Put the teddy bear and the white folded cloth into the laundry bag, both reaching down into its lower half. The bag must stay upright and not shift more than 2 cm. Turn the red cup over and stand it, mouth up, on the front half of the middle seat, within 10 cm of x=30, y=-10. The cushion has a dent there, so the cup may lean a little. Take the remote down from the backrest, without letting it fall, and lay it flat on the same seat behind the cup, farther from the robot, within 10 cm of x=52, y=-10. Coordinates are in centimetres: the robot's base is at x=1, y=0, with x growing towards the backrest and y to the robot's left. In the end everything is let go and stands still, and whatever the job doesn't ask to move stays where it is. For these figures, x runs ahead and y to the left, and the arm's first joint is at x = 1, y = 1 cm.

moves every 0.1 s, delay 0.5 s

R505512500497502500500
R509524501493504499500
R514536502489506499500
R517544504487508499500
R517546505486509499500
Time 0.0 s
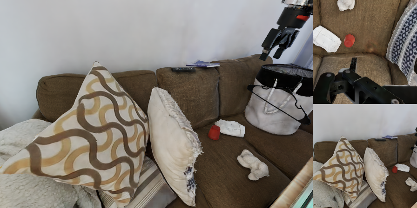C534 R609538389495600505412497453088e674455284

R517546505486509499500
R516546506486509499500
R515545506487508499500
R515545507487508500500
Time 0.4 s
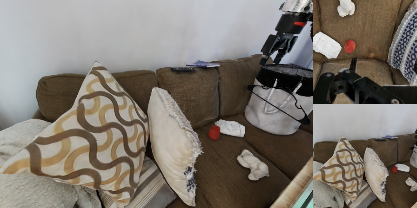C534 R613546389496600497410496457088e672454288

R514545508487508500500
R515545509487508500500
R510532509490506500500
R510533510490506500500
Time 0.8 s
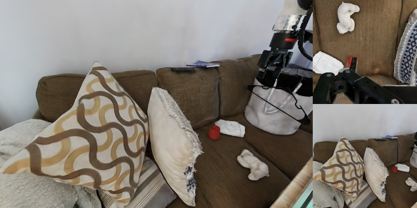C534 R618558389498599484407493465088e668452296

R510534511490506500500
R512539511488507500500
R510531511491505501500
R511534511490506501500
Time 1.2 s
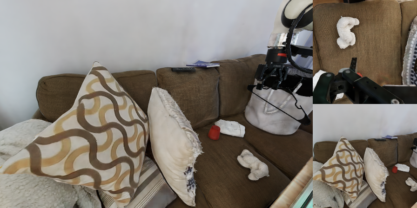C534 R624573388499595470404491475088e662452309

R511536511490506501500
R513540510488507500500
R510532510491505500500
R511534510490506500500
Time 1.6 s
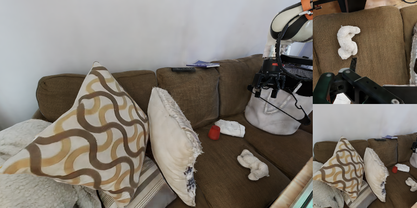C534 R628583389498592460402490482088e658453320

R512536510488506500500
R514540509487507500500
R511531508489506501500
R512533507488506501500
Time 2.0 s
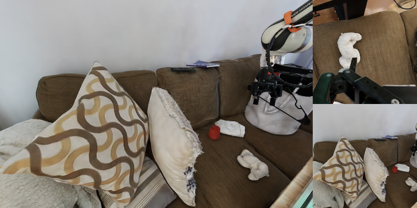C534 R632594389497587451401490489088e653457332

R512533507487506500500
R513537507486507500500
R509529507488506501500
R510532508488506501500
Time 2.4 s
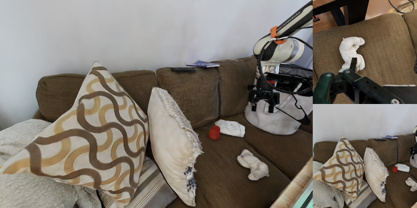C534 R636605390495583444401491496088e649463344

R510535508488506501500
R511539509487507501500
R508530508490505501500
R508533509490505501500
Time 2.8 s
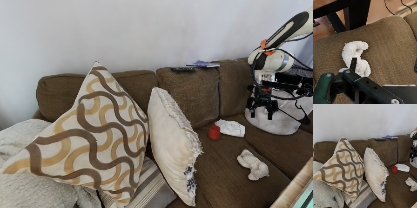C534 R640615391493576436400492503088e647472356

R508535509490505501500
R508539510489506501500
R505531508491505502500
R505534509491506502500
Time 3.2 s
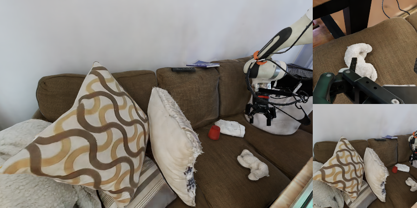C534 R644626391490570429401495509088e646482366

R505536509491506502500
R505540511490506501500
R505543511490506501500
R504543511491506501500
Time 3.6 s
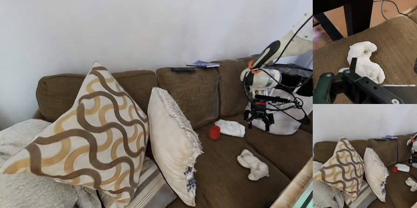C534 R647635392488565425401497512088e646492373

R502539510492506501500
R501532510493505500500
R499522510494505500500
R498516510495505500500
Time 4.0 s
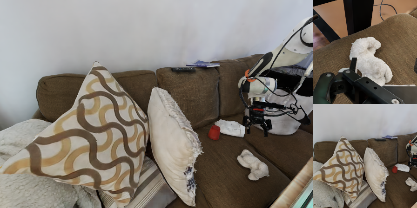C534 R650646393486560421401498516088e648505380

R497512509496504500500
R497510508496504500500
R497508507496504500500
R497508506496504500500
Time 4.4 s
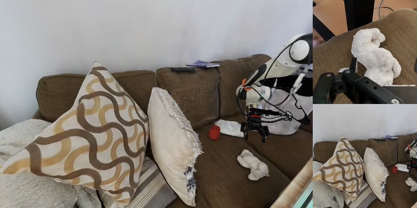C534 R653659394483554418402499519088e651521384

R497508505496504501500
R497507505496504501500
R497506505497504500500
R497503504497504500500
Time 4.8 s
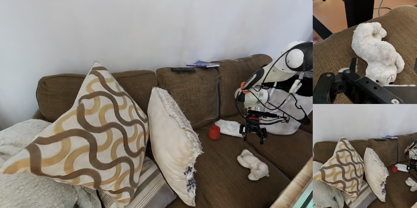C534 R653663396483553417402500520088e653527385

R496500504498504500500
R495497503498504501500
R495496503498504501500
R495496503498503501500
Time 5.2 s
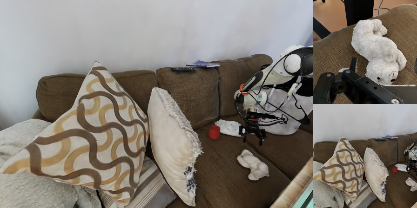C534 R654665396482552416402500521088e654531386

R495496503498503501500
R496497503498503500500
R498499502
hold
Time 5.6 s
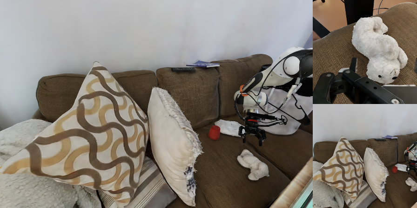C534 R654667396482551416402500521088e654533386

hold
hold
hold
hold
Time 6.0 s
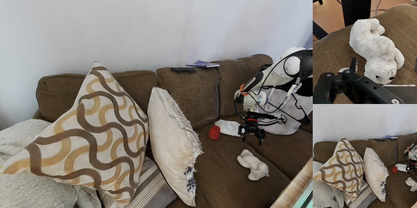C534 R653665397479550416403500524088e655534386

hold
hold
R499507498
R498515496
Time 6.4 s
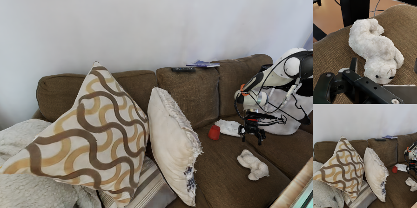C534 R653666397479550416403500525088e656534386

R496527493
R495536491500498500500
R495541489
R496542489
R497538489
R498533490503499499500
R498526492503500499500
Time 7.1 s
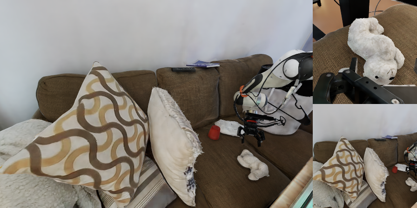C534 R652670395479548415403500524088e656538386

R498520494504500499500
R499514498504500499500
R500510500503500499500
R501507501503499499500
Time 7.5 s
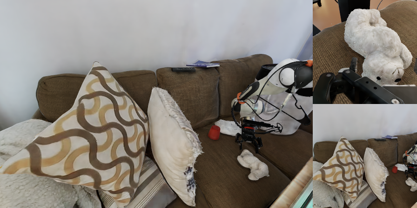C534 R650679390480547414403500523088e655545385

R501506501503499499500
R501506501503499499500
R501506501503499499500
R501505500502499499460
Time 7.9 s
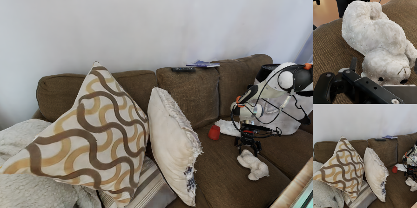C534 R650683388479547414403500524088e655548385

R501503499501499499460
R501501498501499500460
R501501498500500500460
R501501497500500500460
R500501496500500500460
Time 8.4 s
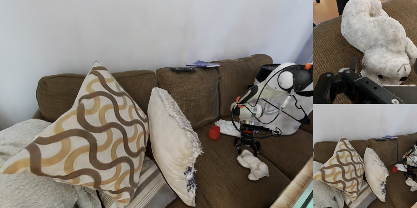C534 R650684389479549415403500524087e655548385

R500501496500500500460
R500501496500500500460
R500501496500500500460
R500501496
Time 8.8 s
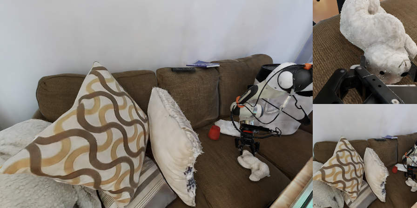C534 R650684390480550416403500523062e655548385

R500501496
R500501497
R500501497
R500495497
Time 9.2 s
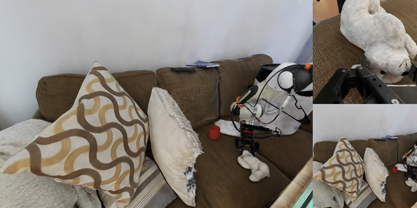C534 R650684389480550416403500523061e655547385

R500489497
R500475500504499499490
R501462503507498499490
R501443508512497499490
R503427512516496499490
R505414514519496498490
R505429506514497499490
R505427503515497500490e494405476
R505429503517497500490e497408469
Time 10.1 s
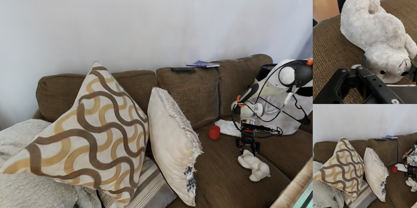C534 R650681390481555418403501523061e653538385

R508426505519496499490
R508427506518495499490
R507430505517495498490
R506448500511495499490
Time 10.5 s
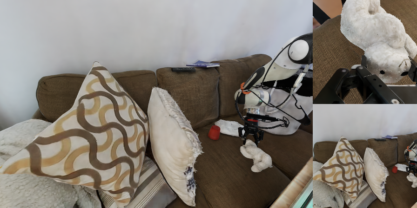C534 R650665396485567427402501520061e649517383

R506466496506496500490
R506482495503496500490
R508491497501497500490
R508494500501496500490
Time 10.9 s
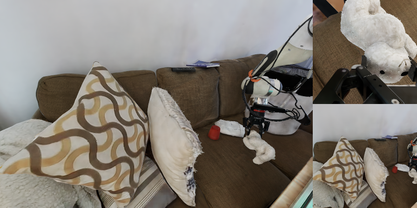C534 R651648400487579440402499519061e648496376

R507494502501496500490
R505493503501497500490
R503494503
R501495502
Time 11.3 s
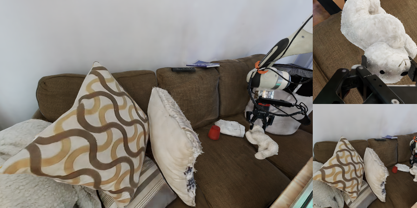C534 R651639400488583446402498519061e648485369

R500497500
R499498498
R499500498
hold
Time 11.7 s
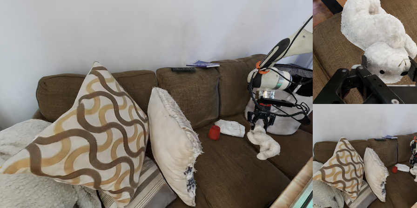C534 R653639400490584446401498516061e648484368

hold
hold
hold
R502488505502499500490
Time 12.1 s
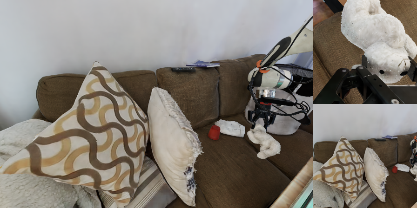C534 R653638400490584447401498515060e648483368

R503475510505497500490
R506455517510495500490
R506438522514493500490
R506428523517492500490
R506424523518491501490
R506424522519491501490
R507425523520491501490
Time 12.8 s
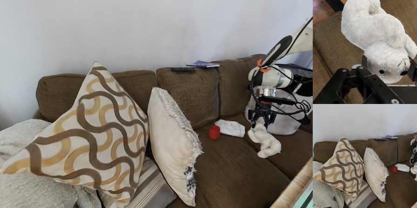C534 R654634403492586449401498513060e649479364

R508426524520491501490
R508426524520490501490
R509428526520490501490
R510429527520489500490
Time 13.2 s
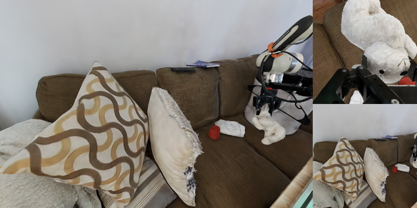C534 R656613411496592462400497503060e652467351

R513432530519488500490
R516435533517487500490
R522440537516486499490
R527444542514484498490
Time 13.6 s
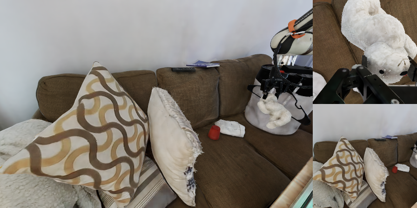C534 R659591419499598479400497493060e658458335

R533448548512483497490
R538451552511481496490
R539460550508482496490
R537467546506483495490
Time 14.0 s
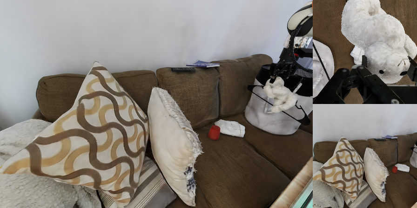C534 R663573426500600494402499482060e662454323

R535474544504484495490
R525484535502489496490
R524486535501489496490
R525485537501488497490
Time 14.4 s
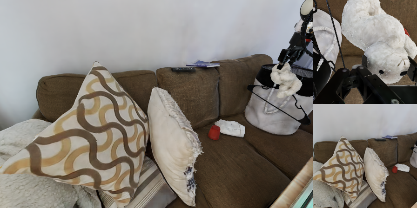C534 R673556439501600508407504464060e665453319

R528481541501486497490
R523484536501489498490
R525485537501489498490
R526485538501488498490
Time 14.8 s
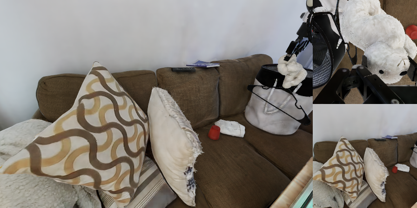C534 R681549446504599513412510453060e665453322

R529483541502486497490
R523487535501490498490
R525489534501489498490
R528490535501488498490
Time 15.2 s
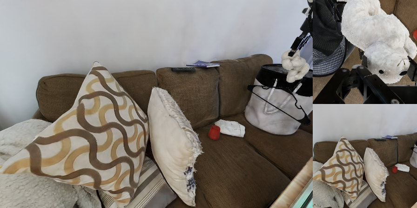C534 R688544454506599516419514443059e664455327

R533488538501486497490
R539489538501485497490
R541491538500484496490
R542493538500484496490
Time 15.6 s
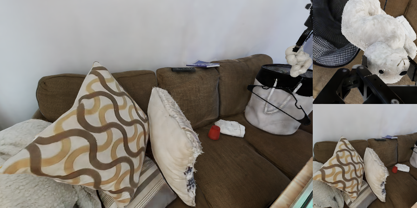C534 R697539461508598519427519434059e664457333

R542497537500485497490
R543502536500485497490
R538505534500486498490
R537513531499487498490
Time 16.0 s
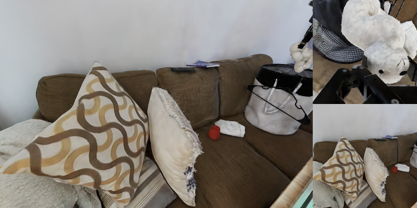C534 R708535468509597522438522424059e665460340

R536520530498487499490
R530520527498489500490
R528528527498490501490
R527533526497491502490
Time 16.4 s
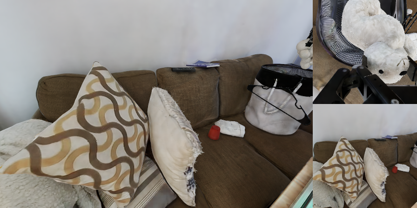C534 R721533474511597523451525417059e668464347

R521532524498493502490
R518538523498494503490
R514542522497495504490
R510542520497496505490
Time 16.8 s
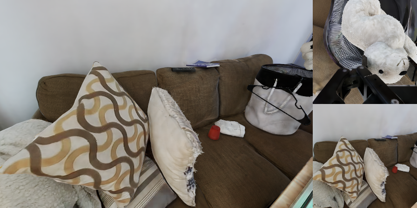C534 R732538477511597521460524411059e672470355

R507546519498497506490
R504549519498498506490
R502552518498498507490
R500540516499498506490
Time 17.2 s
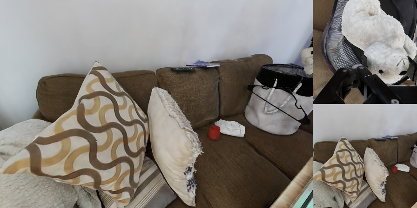C534 R738548480510598518465520408059e676477362

R499541516500499506490
R498542515500499506490
R497548515500499507490
R498540515501499506490
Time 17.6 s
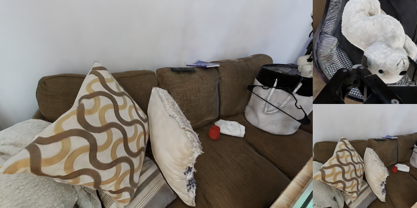C534 R741559481508599514466516407059e678483366

R499543516501499506490
R498545517502499506490
R497550517502500507490
R498542517503500506490
